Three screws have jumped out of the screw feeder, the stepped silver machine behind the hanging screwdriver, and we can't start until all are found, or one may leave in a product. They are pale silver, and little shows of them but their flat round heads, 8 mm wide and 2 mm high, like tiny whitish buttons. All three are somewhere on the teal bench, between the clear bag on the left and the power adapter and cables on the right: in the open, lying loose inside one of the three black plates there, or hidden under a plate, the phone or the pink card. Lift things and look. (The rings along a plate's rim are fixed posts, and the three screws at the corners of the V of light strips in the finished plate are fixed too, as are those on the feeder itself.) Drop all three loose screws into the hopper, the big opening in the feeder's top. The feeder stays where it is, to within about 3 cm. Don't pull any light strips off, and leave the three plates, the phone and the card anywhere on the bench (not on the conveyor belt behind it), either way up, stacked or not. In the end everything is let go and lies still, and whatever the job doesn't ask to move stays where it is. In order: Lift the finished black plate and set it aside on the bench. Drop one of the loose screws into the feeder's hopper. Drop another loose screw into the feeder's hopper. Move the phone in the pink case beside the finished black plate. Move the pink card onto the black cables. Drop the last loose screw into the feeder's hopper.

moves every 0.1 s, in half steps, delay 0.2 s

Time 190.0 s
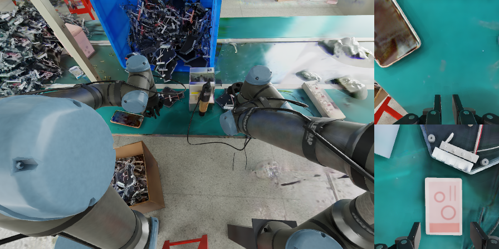C561 R554679352497600508595500532058 L455675357501600501567499574017

R499498503500500500482
R499498503500500500494
hold
hold
hold
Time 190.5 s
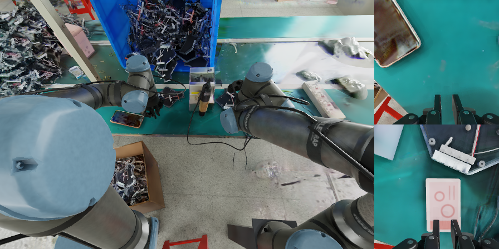C561 R554677352497600508595500532018 L455675357501600501567499574017

hold
R499500506500494500500
R496498512500488500500
R494498520498478501500
R493496526498472501500
R494498530498466501500
R492496536499462503500
R493496540499456503500
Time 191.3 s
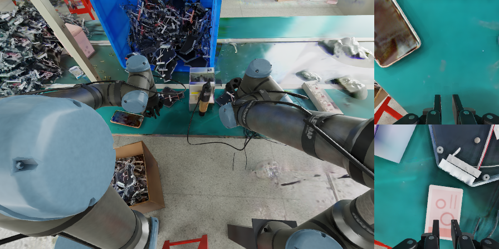C561 R553677356495600507589501545018 L455675357501600501567499574017

R492496543499452503500
R492496546499450503500
R493496548499448503500
R494496549501446504500
R495498547502446503500
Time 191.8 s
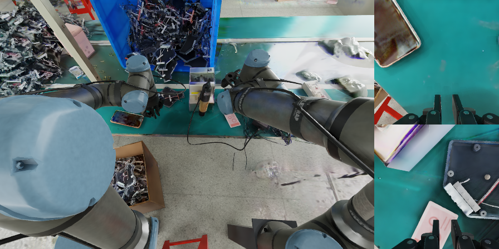C561 R551676366491600504568503574018 L455675357501600501567499574017

R496498548502446503500
R495498547502448503500
R497498547502448506500
R498500542502452506500
R500500540503454505500
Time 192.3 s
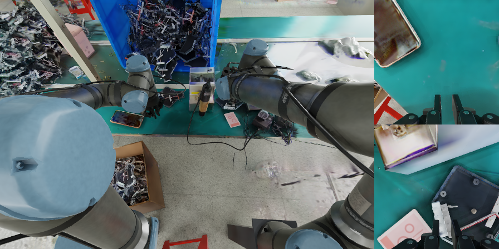C561 R550675377487599501531503595018 L455675357501600501567499574017

R500500536503458505500
R502500532503462505500
R503500527502468503500
R503500522501474502500
R501500516501482502500
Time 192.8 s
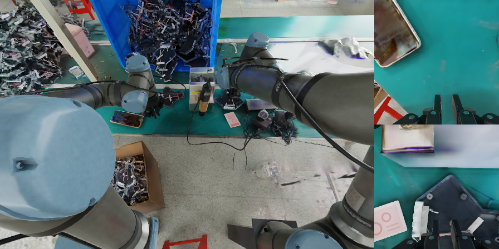C561 R550675385483599498497502600018 L455675357501600501567499574017

R499500510501488502500
hold
hold
hold
hold
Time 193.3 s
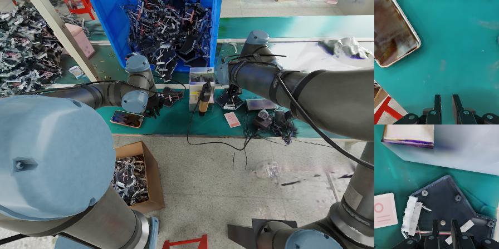C561 R550675388483598497485501599018 L455675357501600501567499574017

hold
R499508498
R499514498
R498518497
R498514497
R498514497
R499514498
R499514498
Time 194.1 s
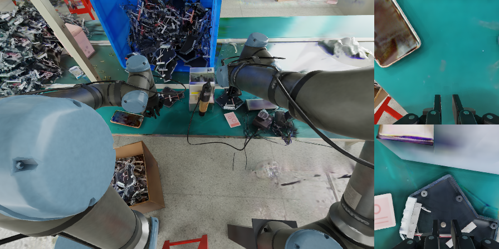C561 R550677388483598497485500599018 L455675357501600501567499574017

R499512498
R499508498
R499508498
R499508498
R499510498
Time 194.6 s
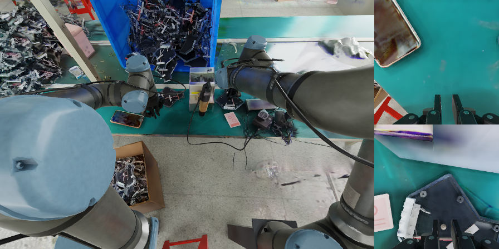C561 R550680388483598497485500599018 L455675357501600501567499574017

R498510497
R498510497
R498508497
R499508498
R499506498
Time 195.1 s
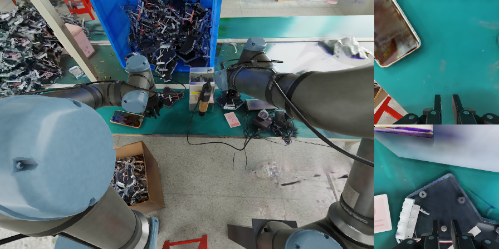C561 R550681388483598497485500599018 L455675357501600501567499574017

R499506498
R499506498
R499506498
R499506498
R499506498
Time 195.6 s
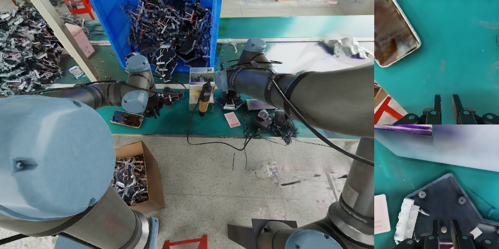C561 R550683388483598497485500599018 L455675357501600501567499574017

R501508497
R501508497
R499506498
R499504498
R499504498
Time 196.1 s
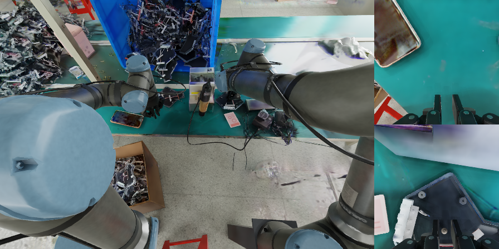C561 R550684388483598497485500599018 L455675357501600501567499574017

hold
hold
hold
hold
hold
hold
hold
hold
hold
hold
R500502500
hold
hold
hold
hold
hold
hold
R500502500
hold
hold
hold
hold
hold
hold
hold
hold
hold
hold
hold
R500502500
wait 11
R500500500
hold
hold
R500500500500500500482
R500500500500500500482
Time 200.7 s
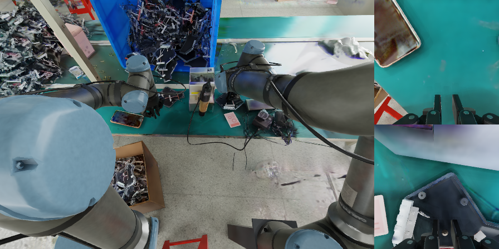C561 R550685388483598497485501599018 L455675357501600501567499574017

R500500500500500500482
R502498499500500500494
R502498499500500500494
R502496499500500500494
R500494500
R500490500
R500480500
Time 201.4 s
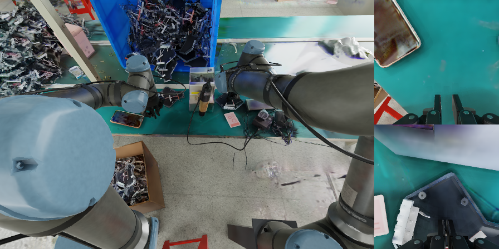C561 R550685388483598497485501599007 L455675357501600501567499574017

R499470503
R499466503
R499466506
R499468503
R499466503
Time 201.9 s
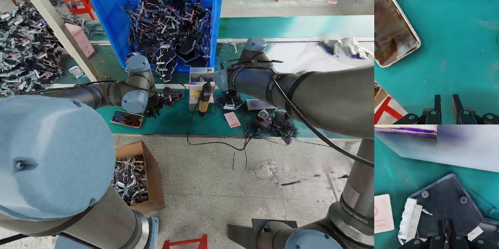C561 R550681387483598496485501599007 L455675357501600501567499574017

R499478503
R498486504
R499494503
R499496503
R499496503
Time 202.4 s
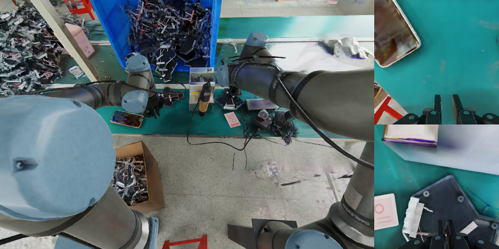C561 R550676387483598497485501599007 L455675357501600501567499574017

R499496503
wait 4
R481468508499504510494
R441390524498512530494
R409314533496516548494
R419318526496514545494
R459400510499508524494
R489474502500502507494
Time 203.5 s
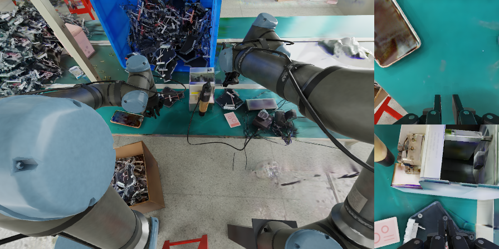C561 R539655392464593497492500600007 L455675357501600501567499574017

hold
hold
R502504499
R502504499
hold
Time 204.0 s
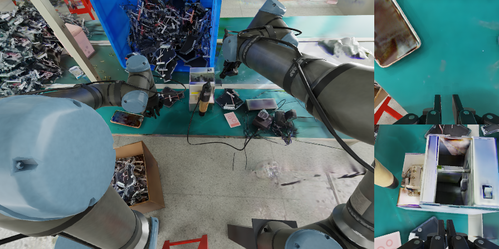C561 R536646392457590498494500600007 L455675357501600501567499574017

hold
R483498506501504509494
R442488521500512529494
R411474532497518547494
R419472526496514545494
R458482513498506525494
R488494503500502507494
hold
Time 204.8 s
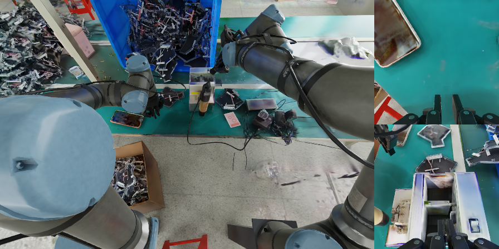C561 R523643397437577501502500600007 L455675357501600501567499574017

hold
hold
hold
hold
R499498498500500500516 L500488500500500500540
R500498500500500500516 L500476500500500500540
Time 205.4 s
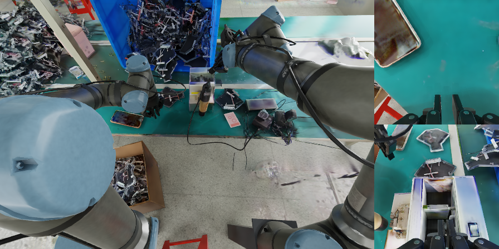C561 R522643397435576502503500600007 L455675357501600501567499574017

R500498500500500500516 L500472500500500500540
R500498500500500500507 L500472500500500500540
L500470500500500500540
L499472503500500500532
R506492501 L499472503500500500520
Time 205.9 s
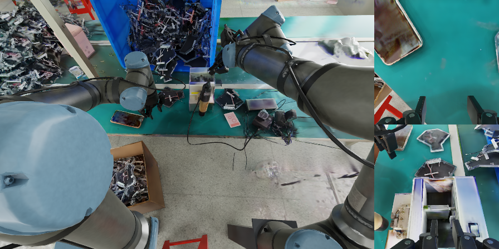C561 R522642397435576502503500600022 L455671356501600500567499574061

R513486501 L501472502500500500508
R514486500 L500472500
R514490500 L500476500
R512490500 L500478500
R512490500 L499476503
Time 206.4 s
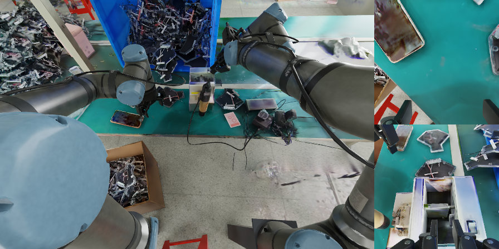C561 R524640397436576502503500600023 L455665356501600500567499574087

R510490501 L501480502
R510492501500500500540 L501482502
R510492501500500500540 L500482500
R510492501500500500540 L500482500
R510492501500500500540 L500484500
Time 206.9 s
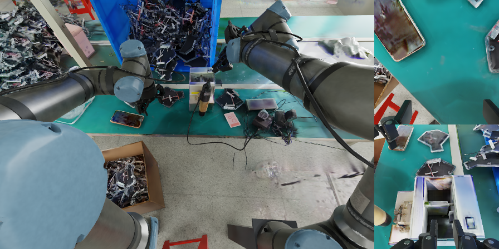C561 R526639397436576501503500600029 L455661356501600500567499574087

R507494500500500500540 L501486502
R507494500500500500529 L499488503
R506496501500500500518 L501490502
R506496501500500500506 L500490500
R506496501 L500490500
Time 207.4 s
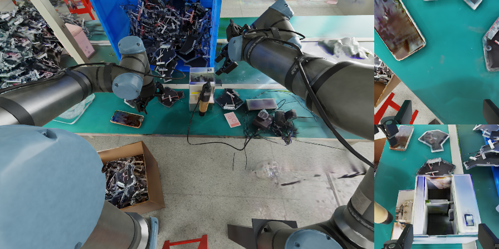C561 R527637397436577501503501600085 L455658356501600500567499574087

R506496501 L500490500
R506496501 L501490502
R504496499 L501490502
R504496499 L501492502
R504496499 L500492500
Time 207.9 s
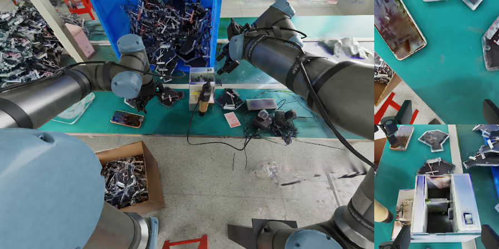C561 R528637397436577501503501600088 L455657356501600500567499574087

R504498499 L500492500
R506496501 L500490500
R506496501 L501492502
R506496501 L501492502
R504496499 L501492502
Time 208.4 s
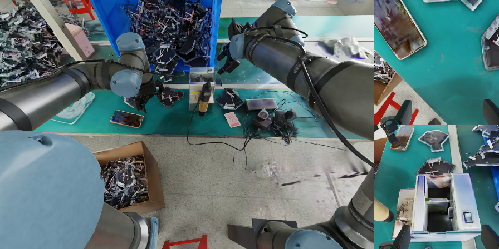C561 R529636397436577501503501600088 L455655356501600500567499574087

R504496499 L500492500
R504496499 L500492500
L500496500
hold
hold
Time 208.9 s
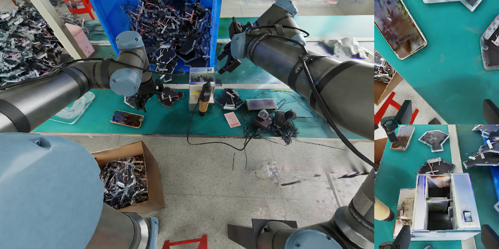C561 R529636397436577501503501600088 L455654356501600500567499574087

hold
hold
hold
hold
hold
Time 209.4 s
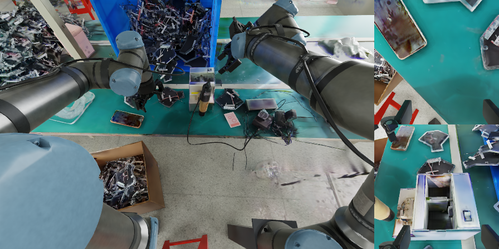C561 R529635397436577501503501600088 L455654356501600500567499574087

hold
hold
hold
hold
hold
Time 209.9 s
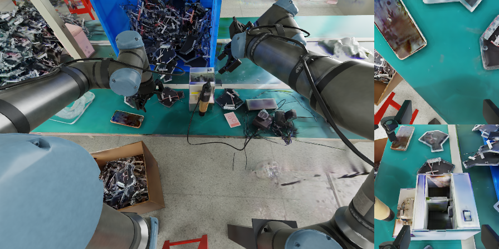C561 R529635397436577501503501600088 L455654356501600500567499574087

hold
hold
hold
hold
hold
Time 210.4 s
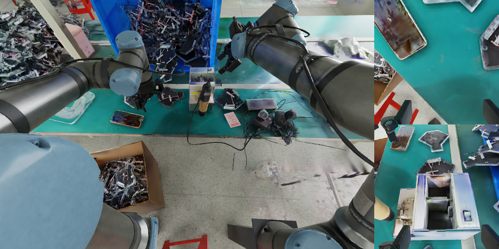C561 R529635397436577501503501600088 L455654356501600500567499574087

done
